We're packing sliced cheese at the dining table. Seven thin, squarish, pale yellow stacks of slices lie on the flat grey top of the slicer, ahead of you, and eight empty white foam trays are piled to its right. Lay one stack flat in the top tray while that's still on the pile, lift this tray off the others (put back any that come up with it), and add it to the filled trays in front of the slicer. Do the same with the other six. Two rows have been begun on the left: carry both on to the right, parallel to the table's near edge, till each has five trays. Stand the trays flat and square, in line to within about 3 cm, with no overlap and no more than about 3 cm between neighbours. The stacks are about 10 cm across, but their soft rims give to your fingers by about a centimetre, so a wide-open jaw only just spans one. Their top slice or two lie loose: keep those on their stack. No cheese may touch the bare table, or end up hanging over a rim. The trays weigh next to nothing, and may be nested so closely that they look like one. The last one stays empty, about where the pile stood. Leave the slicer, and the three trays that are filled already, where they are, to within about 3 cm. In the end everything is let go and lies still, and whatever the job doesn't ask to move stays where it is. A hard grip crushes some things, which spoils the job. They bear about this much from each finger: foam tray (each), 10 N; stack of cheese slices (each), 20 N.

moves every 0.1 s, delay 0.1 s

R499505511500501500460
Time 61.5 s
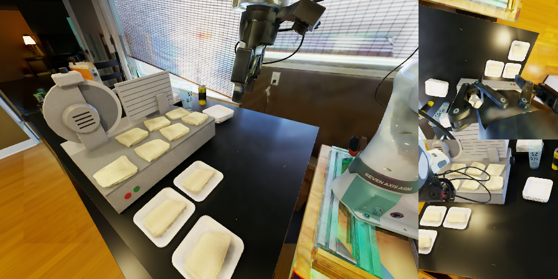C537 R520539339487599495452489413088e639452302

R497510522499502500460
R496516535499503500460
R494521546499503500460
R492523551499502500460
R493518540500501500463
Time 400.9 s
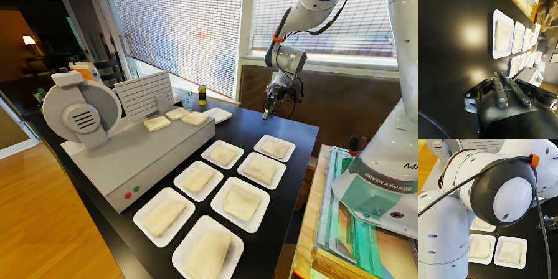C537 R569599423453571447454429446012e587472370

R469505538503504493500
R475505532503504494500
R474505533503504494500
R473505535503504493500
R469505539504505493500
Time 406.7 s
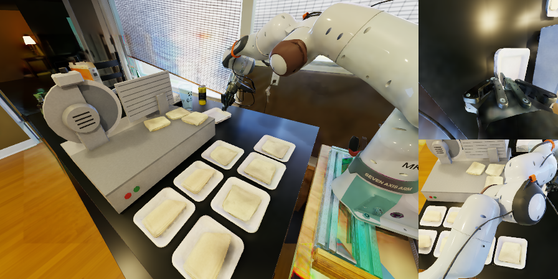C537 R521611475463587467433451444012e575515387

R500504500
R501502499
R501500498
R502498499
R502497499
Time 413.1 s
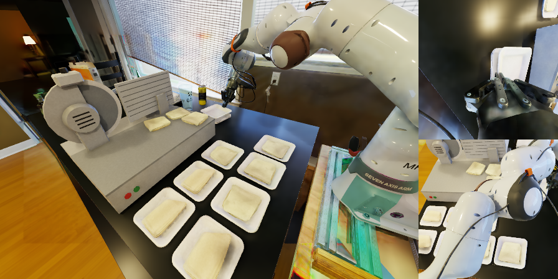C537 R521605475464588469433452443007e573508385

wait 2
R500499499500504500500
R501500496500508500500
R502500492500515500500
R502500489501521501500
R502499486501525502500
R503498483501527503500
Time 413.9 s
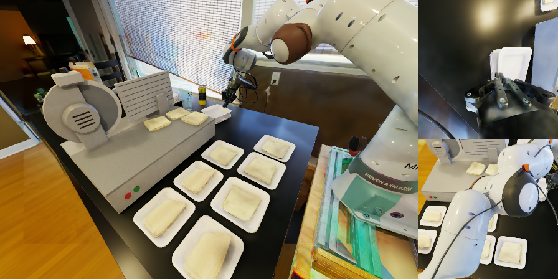C537 R522605474462588473425453453007e572503382

R505498481501529503500
R506498480502530502500
R507497479502530502500
R508497479502530502500
R508496480502528502500
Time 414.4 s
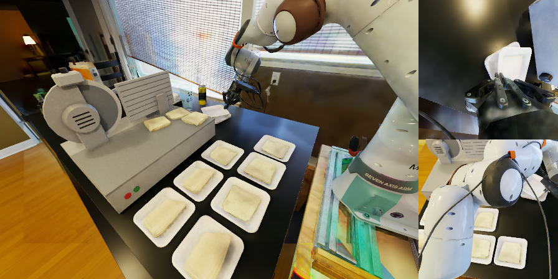C537 R523606469455588487414453479007e568491374

R509496483501526501500
R507496488501518501500
R506497493502514501500
R505498498502511501500
R504501501503508501500
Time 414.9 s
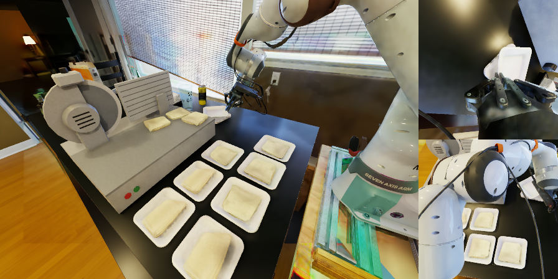C537 R524605463453588498412453500007e567482366

R503503503503506501500
R502505505503505501500
R501507506503504501500
R500508506503503501500
R499507507503503501500
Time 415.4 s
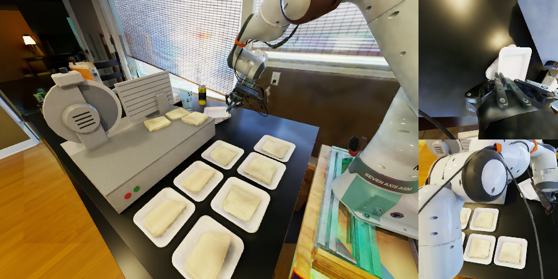C537 R525606461452588499412452504007e567481365

R499506508503502501500
R499505508504502500500
R499505509504502500500
R499505509504502500500
R499505508503502501500
R500505507503501501500
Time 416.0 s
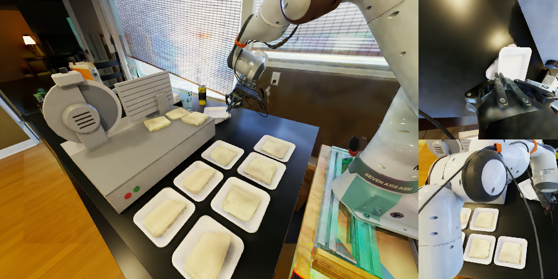C537 R525607462452588501412452505007e567482365

R501505505
R501503504
R501502503
R500500502
R500499502
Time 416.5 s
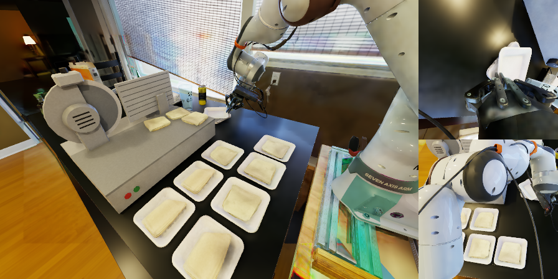C537 R525608463452588503412452504007e567482366

R499499502
R498498501
R498498501
R498498501
R498499501
R499499500
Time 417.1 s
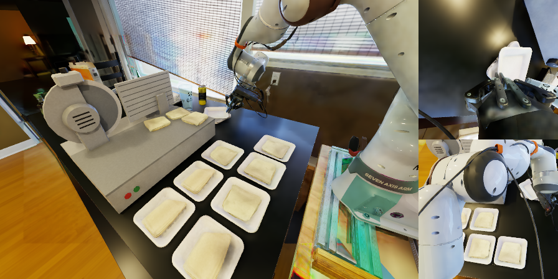C537 R525608463452588503413452503007e567482366

hold
hold
hold
R501499500499500500510
R501499500499500500510
R503494499499500500507
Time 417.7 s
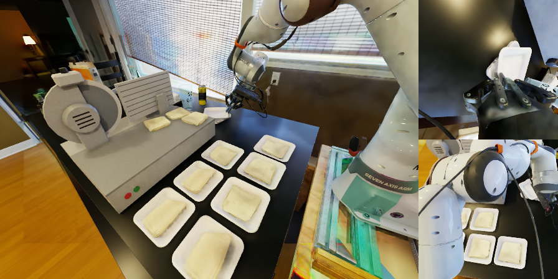C537 R525608464452587503413451503017e567482366

R505490499
R509479498
R512469497500499499500
R512451495501496497540
R509437491501494495540
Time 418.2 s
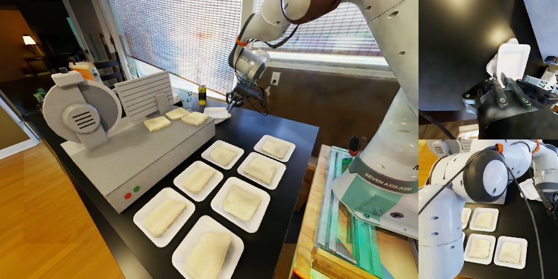C537 R527603467452588505412452501020e568479364

R501428483502491494540
R494424476503490493540
R482443467503490493540
R474464460502491493539
R470483456501492493529
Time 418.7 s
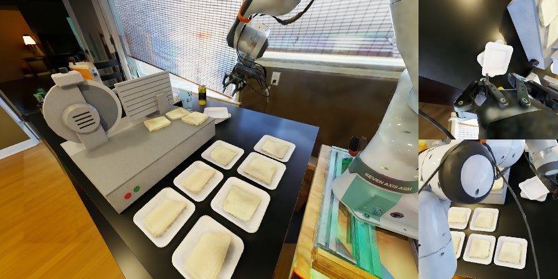C537 R523580465457590505410457488064e571471357

R470497458502494492520
R470502463503495492510
R470502465504495493500
R482500475503497494500
R482499476503497494500
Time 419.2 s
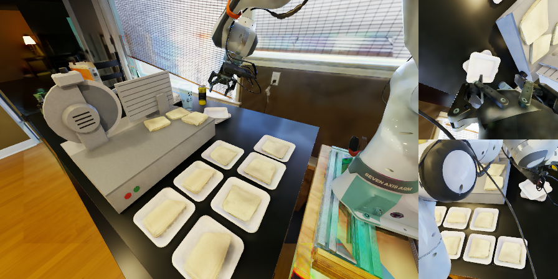C537 R508578452462592503410463477088e569468349

R481499476503497494500
R475499473504496494500
R481499478503497495500
R478499477504497495500
R476500477504497494500
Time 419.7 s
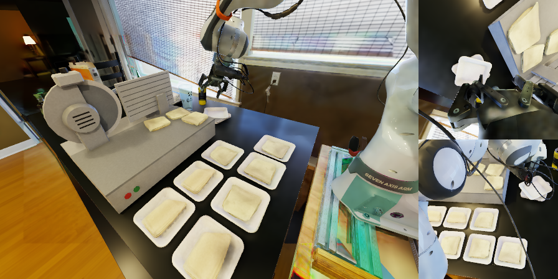C537 R496578443466594504410468469088e565468343

R471500475505496494500
R477501481504497495500
R474501481504497495500
R473502483505497494500
R467502481506496493500
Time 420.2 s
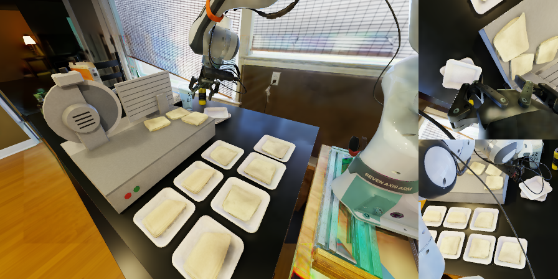C537 R486577435468595505411472463088e563468339

R474503486505497494500
R471504485505497494500
R470504485506497494500
R466504483506496494500
R473503487505497495500
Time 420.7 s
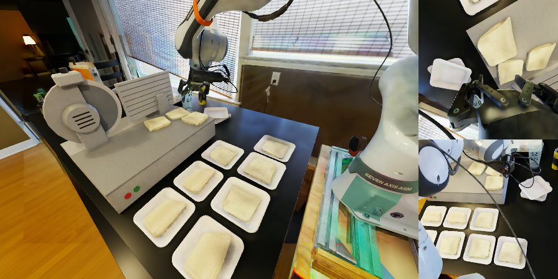C537 R474577426473596507413478455088e559470335

R471503486505497494500
R470503485506496494500
R465503482506495493500
R472503485504497494500
R471504483504497494500
